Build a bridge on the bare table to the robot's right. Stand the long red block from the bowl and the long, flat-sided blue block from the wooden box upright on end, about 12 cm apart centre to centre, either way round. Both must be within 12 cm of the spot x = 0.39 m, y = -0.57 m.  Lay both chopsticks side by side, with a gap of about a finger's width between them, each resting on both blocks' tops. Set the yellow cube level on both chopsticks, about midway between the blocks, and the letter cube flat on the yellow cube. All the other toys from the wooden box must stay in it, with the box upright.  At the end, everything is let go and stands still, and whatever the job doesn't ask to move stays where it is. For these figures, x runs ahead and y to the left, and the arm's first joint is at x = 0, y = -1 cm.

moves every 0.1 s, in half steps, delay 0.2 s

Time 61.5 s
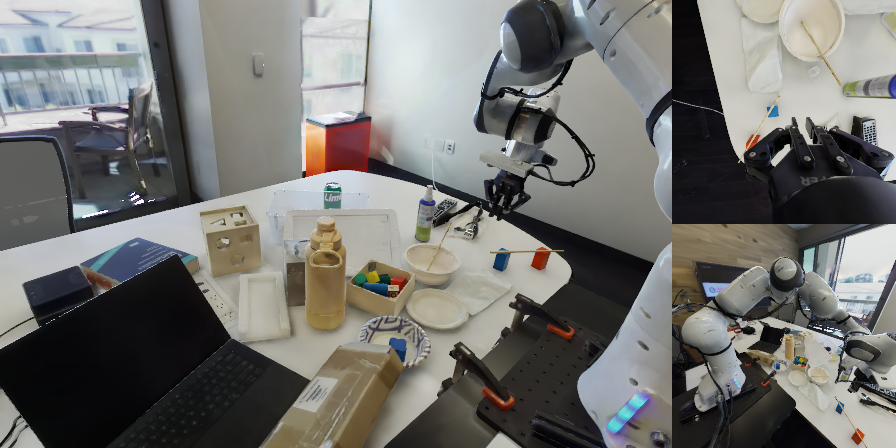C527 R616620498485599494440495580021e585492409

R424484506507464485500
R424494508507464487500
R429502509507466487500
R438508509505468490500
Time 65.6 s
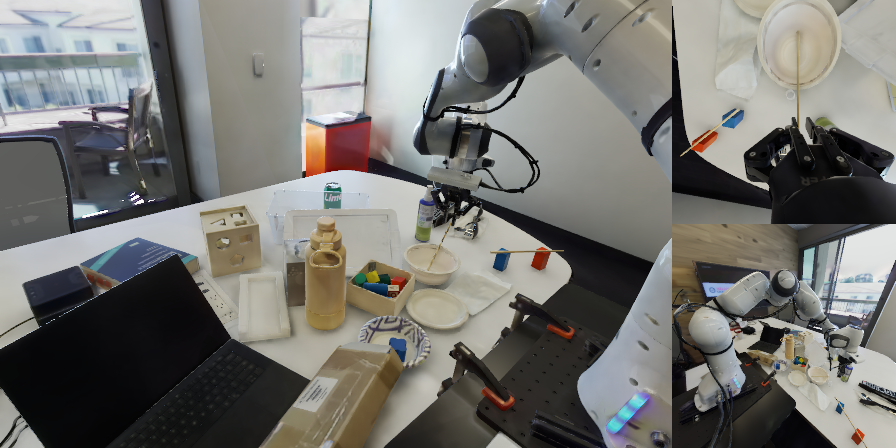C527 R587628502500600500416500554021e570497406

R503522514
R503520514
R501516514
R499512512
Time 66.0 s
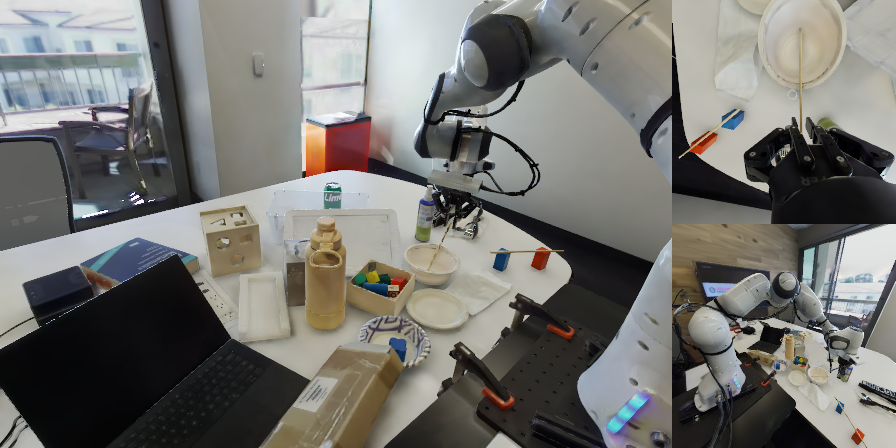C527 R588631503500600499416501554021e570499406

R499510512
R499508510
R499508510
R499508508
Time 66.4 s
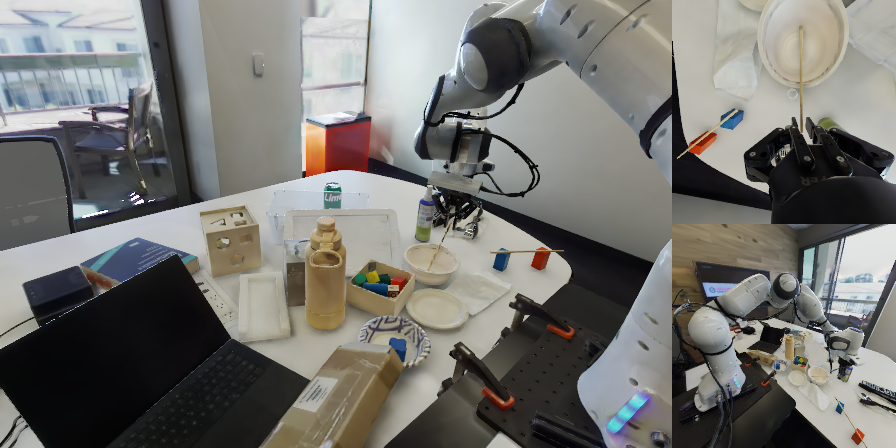C527 R588631503500600499416501554021e570500407

R499508508
R498506506
R496504504
R496500502
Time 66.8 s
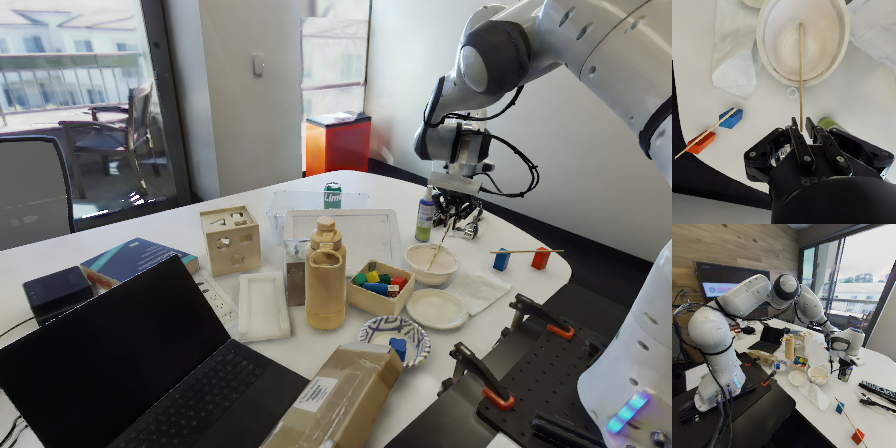C527 R589632504500600499416501554021e570500407

R496498500
R498498498
R498498496
R500498496
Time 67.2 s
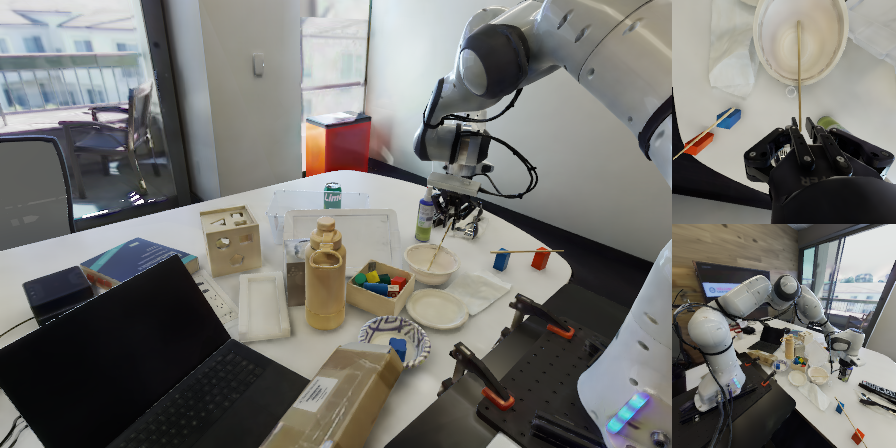C527 R588633505500600500417500555021e571501408

R500498496
R500498496
R500498496
R500498496
R500498496500500500478
R500498496500500500478
R500498496500500500482
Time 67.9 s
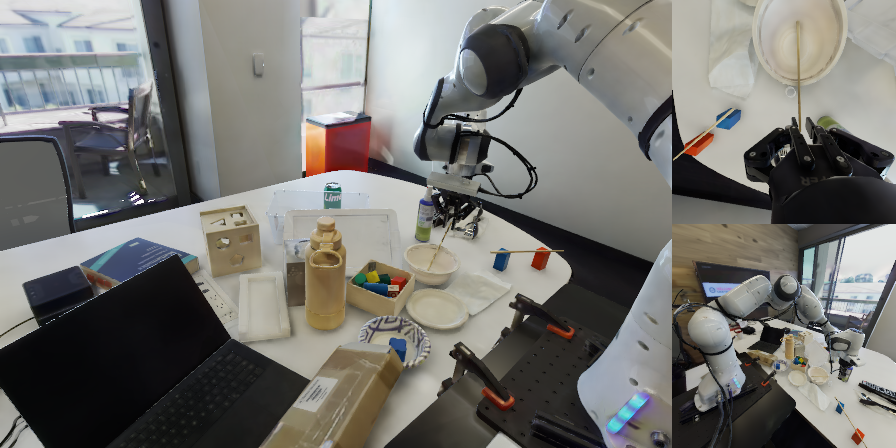C527 R588633505500600500417500555020e571501408

R500498496500500500492
R500498496
R500498496
R500498496
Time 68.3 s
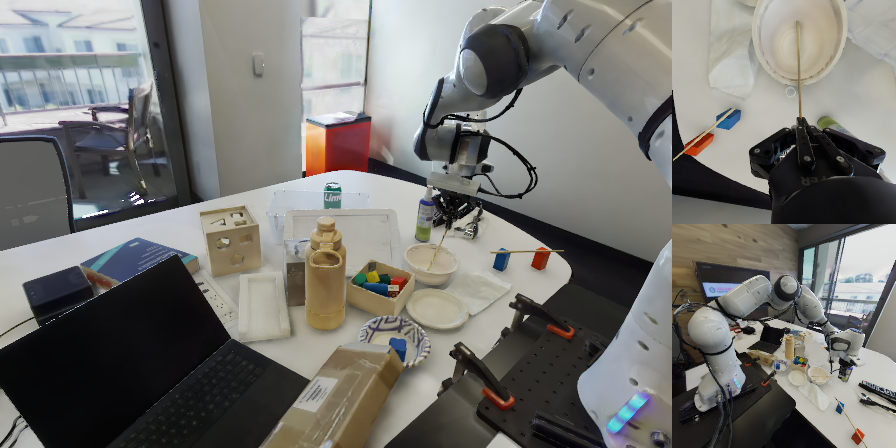C527 R588633504500600500417500556003e571501408

R500498496
R500498496
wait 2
R502494498
R502490498
R502480500498500500497
R502470502496500502497
R504454504487500509497
R508440505479500514497
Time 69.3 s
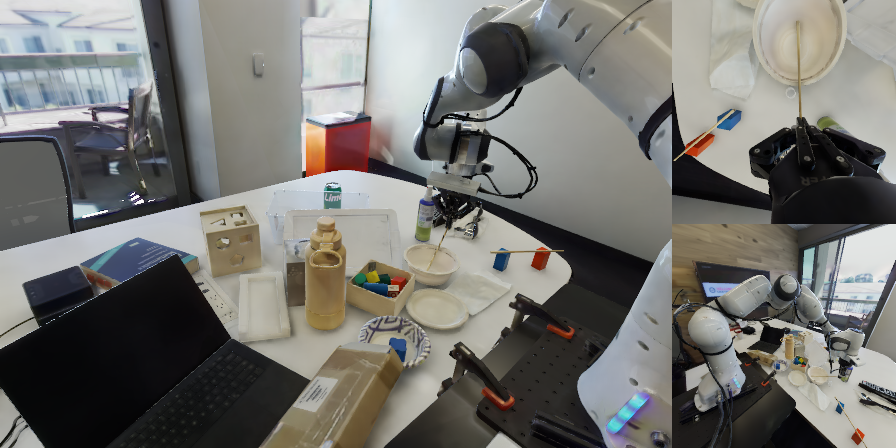C527 R588632504499600499417500556003e571501407

R517432513471502520497
R528428520468502523497
R554442518470510522497
R569460517475518520497
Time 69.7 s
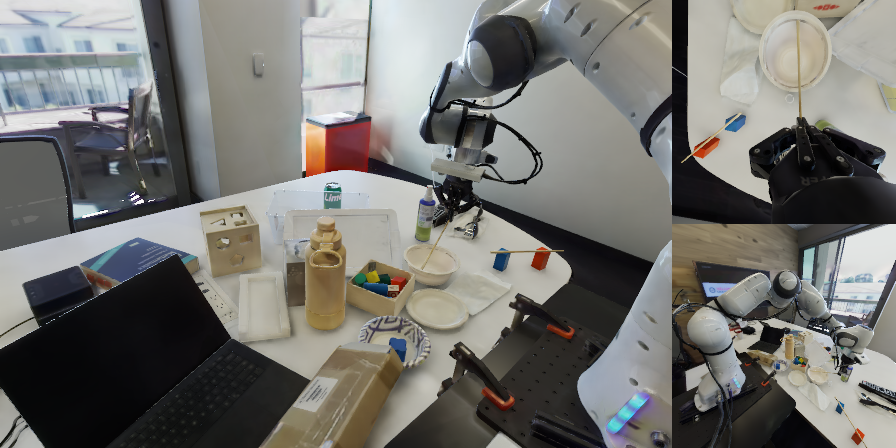C527 R587624502491599488418499557003e575498408

R585488510483528513497
R593510505487536509497
R573522505490532507497
R570526503492534507497
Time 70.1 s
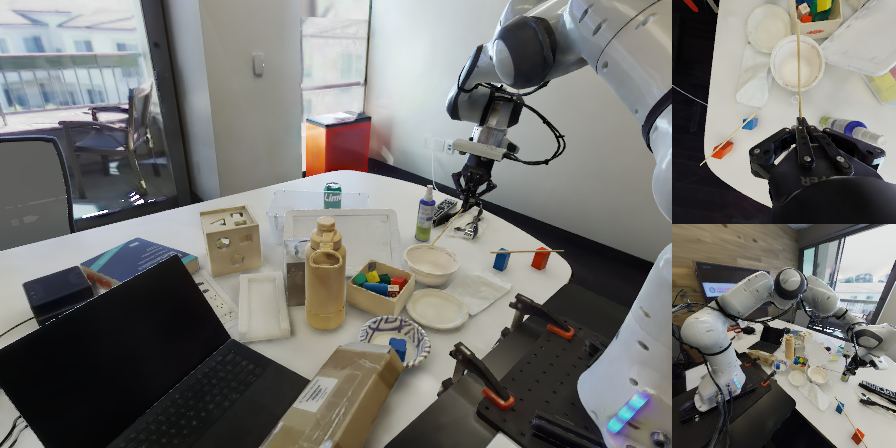C527 R596615502479595478423498563003e585498411

R572524503494536506497
R564520503496532504497
R574518500494534506497
R582518494494538506497
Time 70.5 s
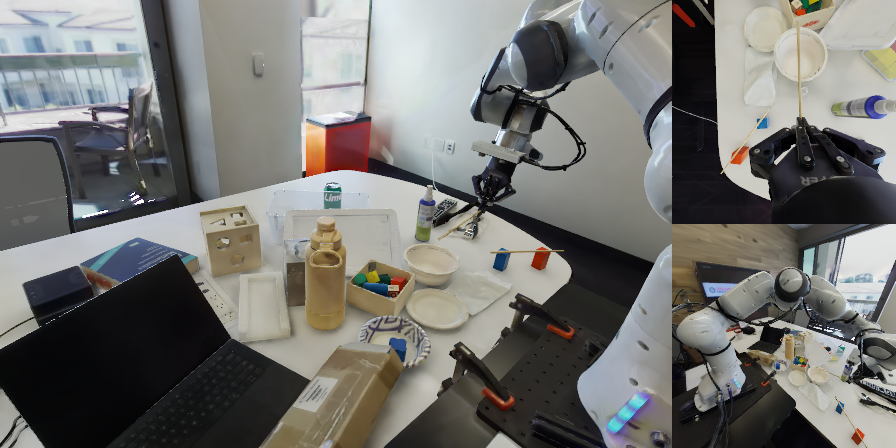C527 R609617500471593479437498578003e593500413

R574518494494534506497
R582518492494536506497
R585518489494538506497
R574518492494534506497
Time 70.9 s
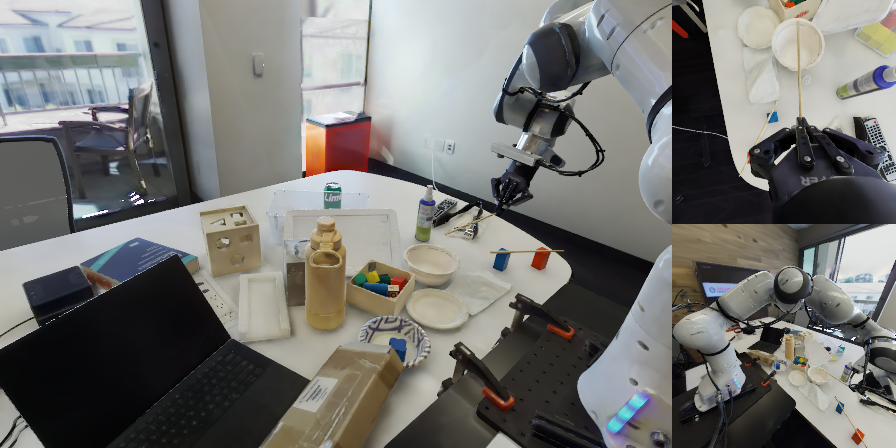C527 R621618499464592484452497587003e600500413

R579518490494536506497
R585518489492538507497
R576518492492534505497
R581524490494532504497
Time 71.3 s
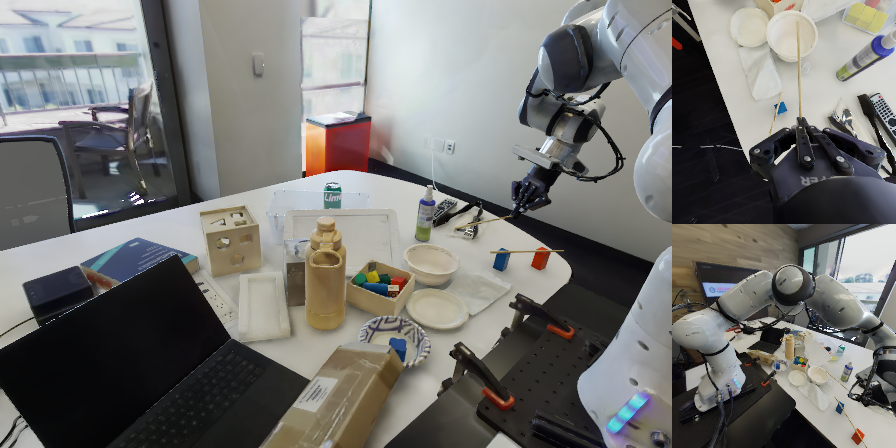C527 R632619497458590489468497595003e607501413

R584528492494530504497
R580530494494526504497
R582540494494518502497
R584546498496512502497
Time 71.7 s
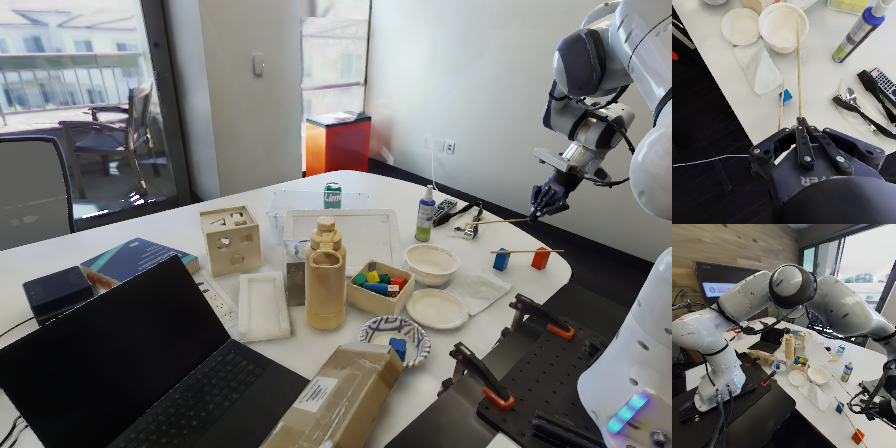C527 R644621494454589494485498599003e613502413

R580550500496510500497e564568499
R561544505498506500497
R549546508
R539546509
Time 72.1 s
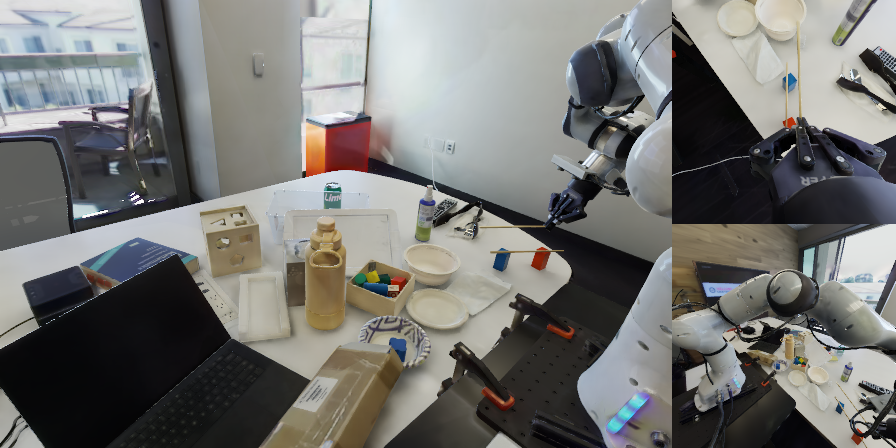C527 R655625491453588497492499600003e620506413

R535546509
R533544510
R531540508
R529534508
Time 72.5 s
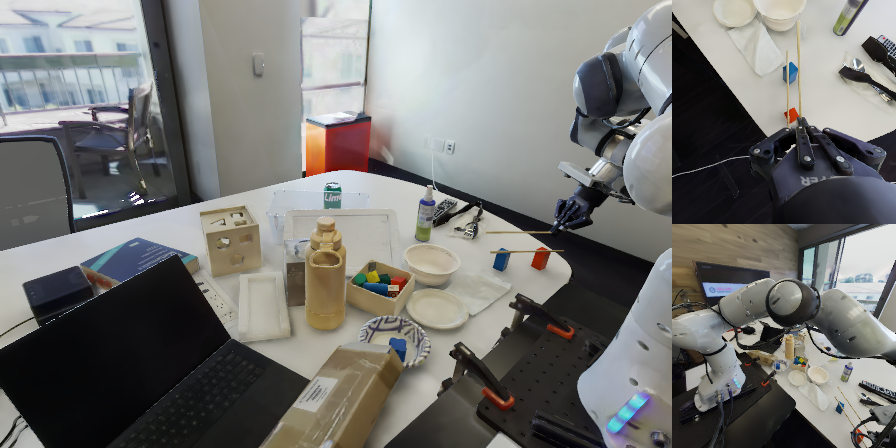C527 R659630491452588498494499600003e624510413

R525532506
R521532506
R517532507
R515534507
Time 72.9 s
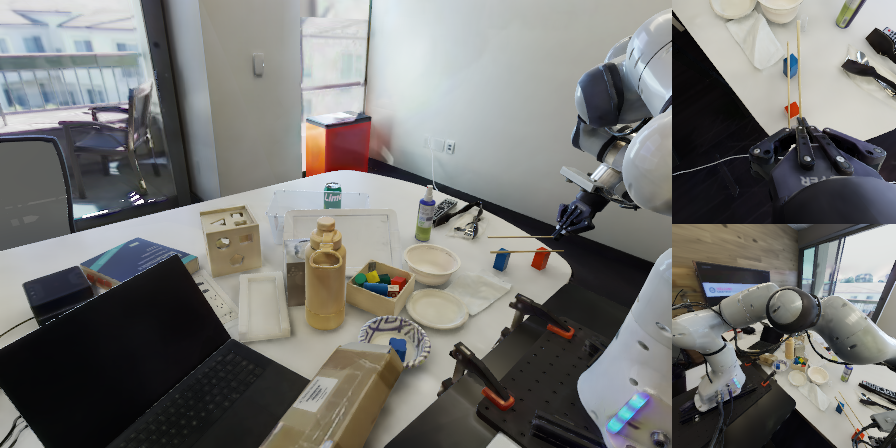C527 R662633491453588498493499600003e626514413

R515528507
R513522507
R513518507
R513514507
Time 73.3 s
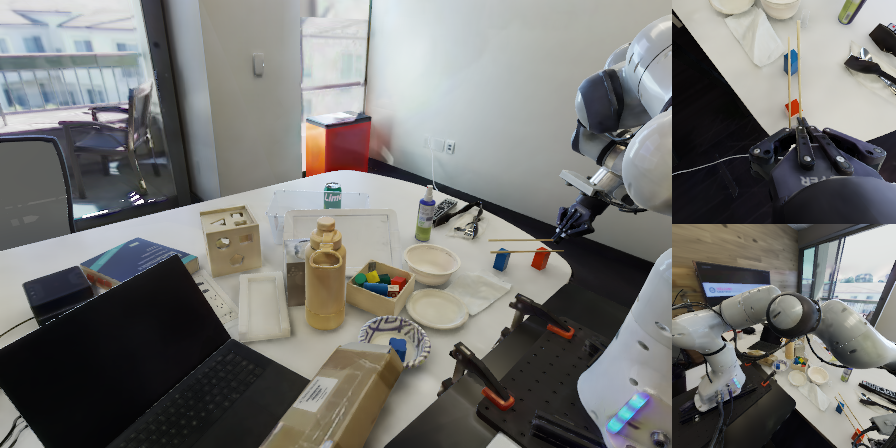C527 R662635491453588498493499600003e627516413

R513514507
R510514505
R510512505
R509506507
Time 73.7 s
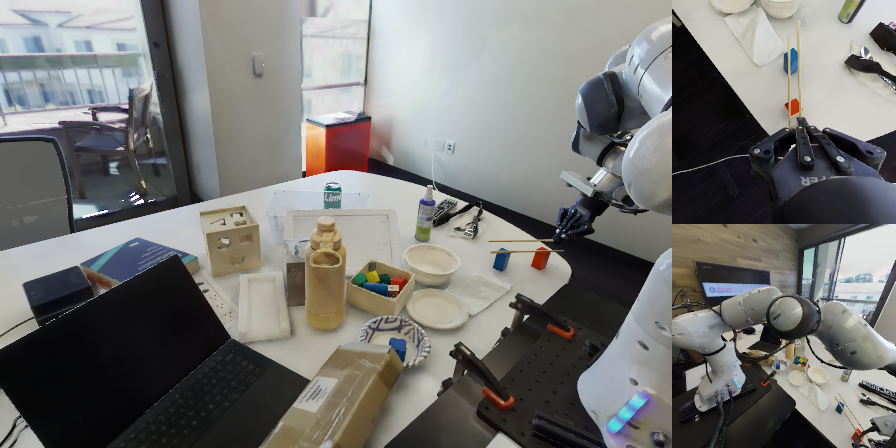C527 R663636491452588497493499600003e627517413

R505500510
R501494510
R498494506
R498496502
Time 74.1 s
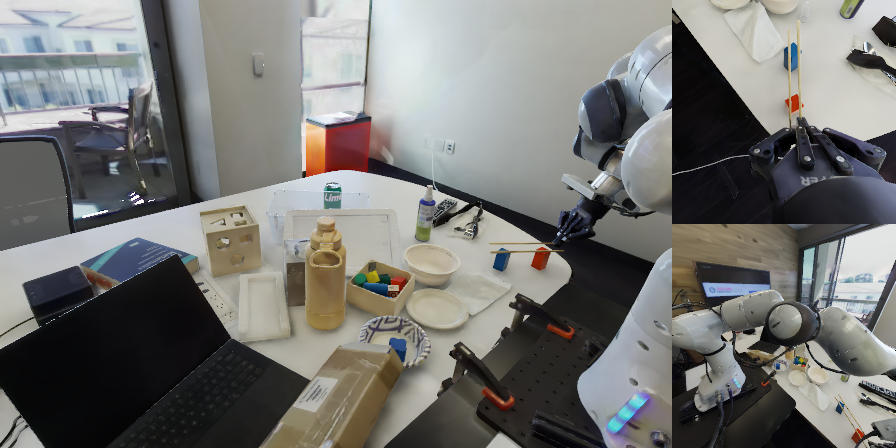C527 R664638491452588497493500600003e629520412

hold
R500500496
R500500496
R500500496
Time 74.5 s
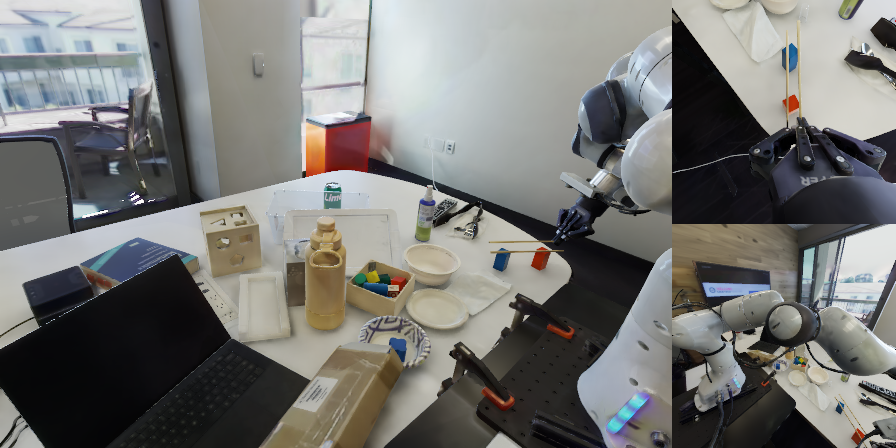C527 R664637492453588497493500600003e629521412

R500500496
R500500496
R500500496
R500500496
hold
R500502496
R500502498
R500508498
R500512500
R498518500
R498522502
R500520504
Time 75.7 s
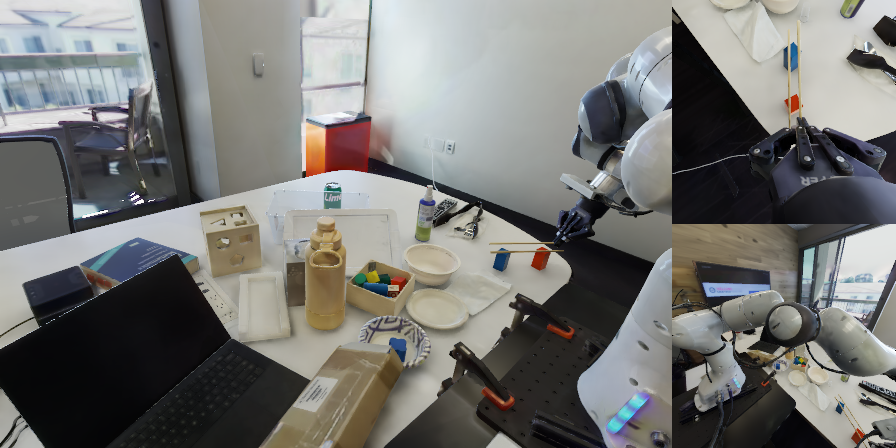C527 R664638491452588496493501600003e629521412

R501518508
R503518512
R503516514
R503514516
